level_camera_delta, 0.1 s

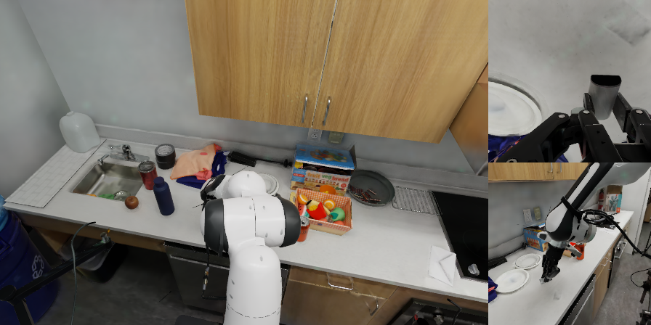R -80 1026 792, -32 91 28, -63 2 -78, 26. Camera 1122, 0 67 74, 100 0 0

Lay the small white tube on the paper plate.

R500511545497511502474
